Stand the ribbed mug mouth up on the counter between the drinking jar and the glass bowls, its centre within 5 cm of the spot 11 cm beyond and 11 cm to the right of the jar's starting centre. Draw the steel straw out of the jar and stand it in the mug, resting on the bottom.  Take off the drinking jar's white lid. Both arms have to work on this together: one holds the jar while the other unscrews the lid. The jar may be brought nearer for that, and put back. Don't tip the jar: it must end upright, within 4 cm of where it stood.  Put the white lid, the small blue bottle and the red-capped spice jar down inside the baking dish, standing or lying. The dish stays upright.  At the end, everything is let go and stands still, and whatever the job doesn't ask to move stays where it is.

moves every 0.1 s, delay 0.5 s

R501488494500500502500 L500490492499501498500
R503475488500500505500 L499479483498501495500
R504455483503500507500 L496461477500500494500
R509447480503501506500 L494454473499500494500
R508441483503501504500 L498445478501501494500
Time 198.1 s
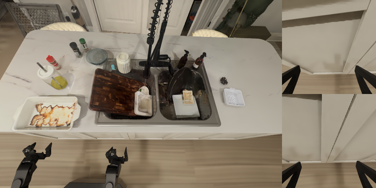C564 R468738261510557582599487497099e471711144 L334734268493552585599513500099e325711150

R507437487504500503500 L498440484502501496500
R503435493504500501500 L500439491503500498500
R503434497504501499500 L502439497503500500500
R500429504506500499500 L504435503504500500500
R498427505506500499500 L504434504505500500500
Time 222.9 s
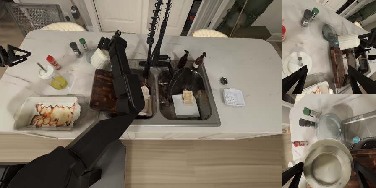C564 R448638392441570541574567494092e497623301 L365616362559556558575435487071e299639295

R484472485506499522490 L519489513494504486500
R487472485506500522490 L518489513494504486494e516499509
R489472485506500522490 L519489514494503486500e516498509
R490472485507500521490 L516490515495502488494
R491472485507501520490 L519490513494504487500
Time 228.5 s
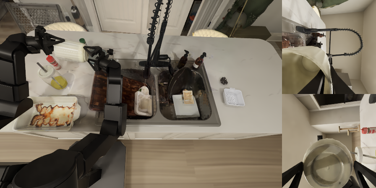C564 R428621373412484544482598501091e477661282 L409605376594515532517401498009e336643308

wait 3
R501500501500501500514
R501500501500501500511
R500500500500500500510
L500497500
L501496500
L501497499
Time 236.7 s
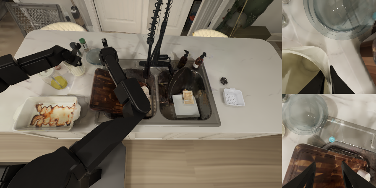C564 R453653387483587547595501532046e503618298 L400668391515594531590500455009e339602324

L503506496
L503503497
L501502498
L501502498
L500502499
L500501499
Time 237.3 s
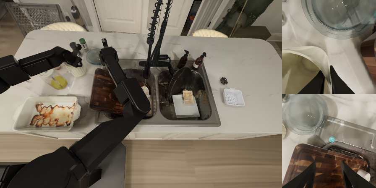C564 R453653387483587547595501532046e503618298 L400669390515594530589500455009e339603324

hold
L501500499500500499523
L500500499500500499523
L500500499500500500519
hold
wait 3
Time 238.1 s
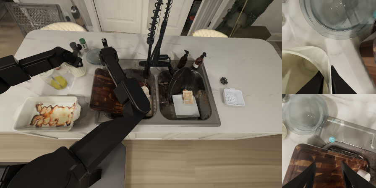C564 R453653387483587547595501532046e503618298 L401669390516594531589500455029e339603324

R500502501 L500486499
R501505503500499500500 L499472499
R501508504499498500500 L499459502
R502510504 L495450506
R500508504499499500500 L495455505
R498508504 L491460499504500497500
R498509505498498500500 L486462495505500496500e469490496
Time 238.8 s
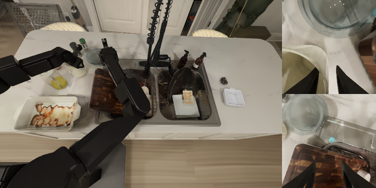C564 R453653388483586548594500534046e503618298 L402667388515595529589500454031e338601324

R497510505 L482462492506501496500e465492494
R495509506499498501500 L481464491508501495500
R490510506499497501500 L480466487510502496500
R491510506498497501500 L477467486510502496500
R491510506498497501500 L475468485510502495500
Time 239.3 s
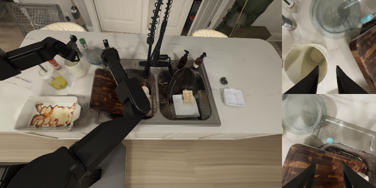C564 R456657389484587546593499536046e502618299 L398647387518593533589499454031e330593323

R493510507 L475468484510502494500
R493511506499498502500 L474470484509501494500
R492511505499497502500 L473476483508500494500
R492511505498497501500 L472480481508500494500
R491511506498497501500 L470485480507499494500e461513475
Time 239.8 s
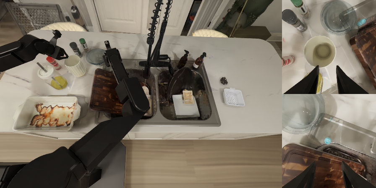C564 R457660391483588545592498539046e501618300 L389636382524586544588499453031e313592319

R490509506499498501500 L468492478505498493509e462518473
R491508505499498501500 L470496477503498491509
R492509505498497501500 L468497478502497492505
R492508505 L468499479501496492507
R492507505 L472502481501497493507
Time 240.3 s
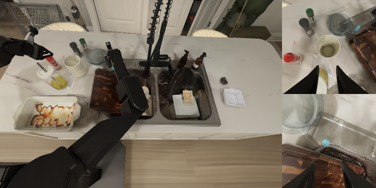C564 R457664394481588544590498543046e499618301 L375625374532576556588498453031e295593309

R491506503499498501500 L476504483500497494505
R490505503 L480503487500497495500
R491503503 L488500492501498497500
R490503503 L489500494500498497505
R490503502500498501500 L490500494500499497505
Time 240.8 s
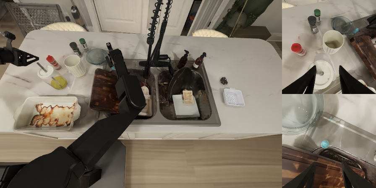C564 R458667396480588542589499545046e497617303 L361625365539569561589487457045e280599296

R490504502 L487501494500498498500
R491503502 L488501494499498498500
R491504502 L492500495
R490503502 L491500496500498498500
R489503502 L490500496500498498500e494506489
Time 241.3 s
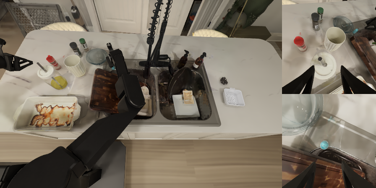C564 R458669397479588542589499546046e496617304 L355626360542566562590481460049e273602288

R490503502499498501500 L491501495500499498500
R490502502 L493499498
R491501502 L495498500
R490501502 L496496501
R490501501 L497497500
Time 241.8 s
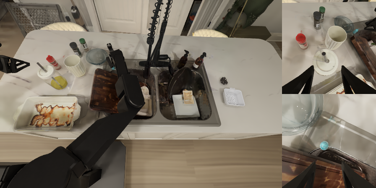C564 R458670397479588542589499546046e496617304 L352628358543565562590478462049e271603284

R492500501 L497497501
R496499500 L497497500
L496498500
L498498500
hold
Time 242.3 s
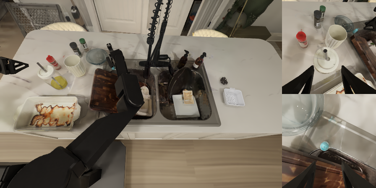C564 R456670397478589541588500547046e495617305 L351628357544565562589477462049e270605282

hold
hold
hold
hold
R495511504 L505511507
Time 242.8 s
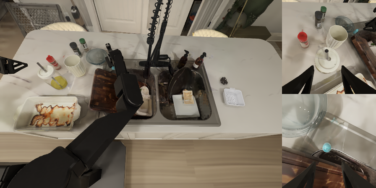C564 R455670397478589541588500548046e493618306 L350628358543565563590477462049e270605282

R491523508 L510522513
R493521505 L508522511
R498518503 L506524511497499500500
R504515504 L505519514
R502517504 L507523514
R500512503 L506520509
R500510504 L503516509499499501487
R502508504 L503512509499499501487
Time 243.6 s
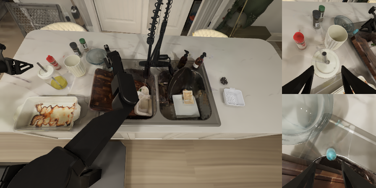C564 R451676400476588541587501549046e488619308 L353632361544563564589477461049e272608285

R502508504 L505513507498500501492
R501507503 L504512507
R501507503 L502512507
R502506503 L503512507
R502506503 L503512506
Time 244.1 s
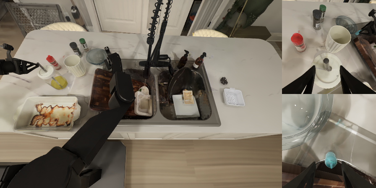C564 R451682402477588541588501548046e484619311 L356638365544563564589476462035e275611288

R502504502 L502509505
R503502501 L501507503
R502500500 L500506502
R502499500 L501506502
L501506502
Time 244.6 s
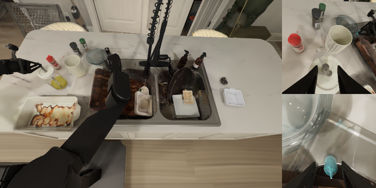C564 R450685404477588541588501548046e481619312 L358641368544564563589476462035e276612289

L501506502
L501504501
hold
hold
R501499500500500500464 L500500500500500500465
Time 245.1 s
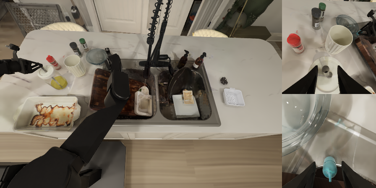C564 R450686404477588541588501548046e480619313 L358641368544564563589477462035e277612290

R501499500500500500464 L500500500500500500465
R501499500500500500477 L500500500500500500479
R501499500500500500489 L500499500500500500490
R501499500500500500489 L500499500500500500490
R501499500500500500489 L500499500500500500490
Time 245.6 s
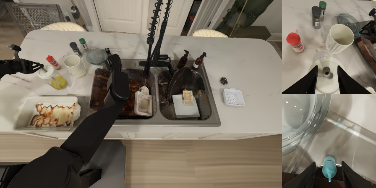C564 R450686404477588541588501548033e480619313 L358643368543564563590477462021e278612290

R501491500 L498486503
R501484500 L495472505
R499473502 L493457509
R502467502 L491446513503499499491
R503462500 L488443514503498499491
R501460498502500502490 L488445513502499499491
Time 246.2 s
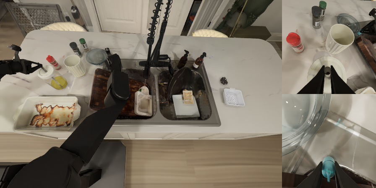C564 R450686403478589540588500548021e480619312 L358643368543565562590477462010e277611291

R499459495502500502490 L488446512502499498491e499483502
R497459493502500503490 L487446513502498498491e500484503
R497462491503499503490 L490447512503499498491
R499465491502499502490 L492444512503499499491
R500470491 L491448511503499499491
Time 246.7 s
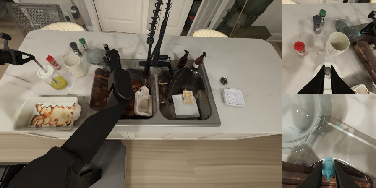C564 R451674403480590539588499548021e485616311 L356625372543567561589477461010e277604293

R500472493502500502490e511499493 L492452510502499498491
R500481496502500502490e507502495 L494470506
R501492498 L498482503
R503501498 L500492500
R504501498 L501493499
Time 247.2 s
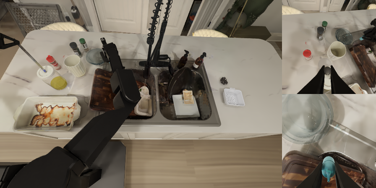C564 R450659399480590540588499548021e492614308 L351604376542566562590478462010e278596295

R504501498 L501493499
R504501498 L501493499
R504502498 L500493499
R503503498 L500494500
R501503498 L500495500
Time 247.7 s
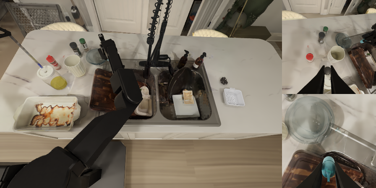C564 R449654398478588541588499548021e494613307 L349598378542565563590477463010e278592296

L500497500
hold
hold
hold
hold
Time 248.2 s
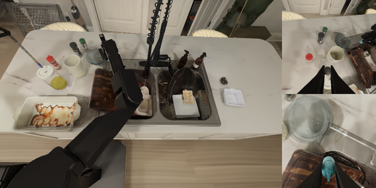C564 R450654398478588541588500548021e494614306 L349597378543565563590477463010e279592296

hold
R491497488 L509499504501502502491
R483496476 L518499508502503503491
R481496479501497501490 L516499508502502502491
R478494478501496501490 L516503508501502503491
R480492475 L516504510501502504491
R474492469 L523502512501504504491
R478494478501497500490 L516502509501502503491
R479494478501497500490e505495498 L514503510501501503491
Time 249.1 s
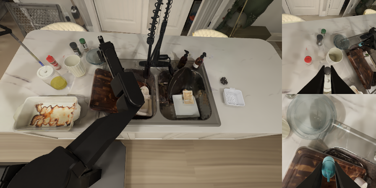C564 R446654391478589541588500548021e496617304 L355595379545564563589478459010e281591299

R481494475e506494498 L517503512502502504491
R474495467500497499490 L524502514502504505491
R476493477502496500490 L518502509501503504491
R477499475501496500490 L515503510501501503491e516501511
R478504471e500495501 L517503512502502504491e518501512
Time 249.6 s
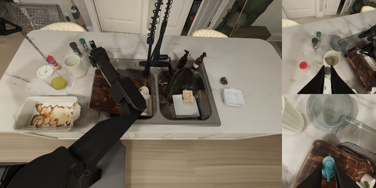C564 R438652379478589541589501546021e499620301 L364595384545564562587483454010e289590305

R472502465499496499490e500492503 L526504513501504503491
R479499474500495499490 L517504510501502503491
R480491479502496500490 L513503511501501504491
R479494475 L516502513502502505491
R472498468501496499490e493490509 L524502514502503504491
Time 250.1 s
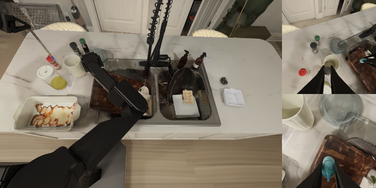C564 R430651369478588542589501545021e500620300 L373594388545564562585489449010e295588310

R474499475500495500490e494486510 L518503510501502503491
R474498474500494500490 L512510511500501504491
R475495476502496501490 L512514513500501505491
R467500467501494500490e483493515 L518518514499501506491
R470501473500494500490e484488516 L514513509499501505491
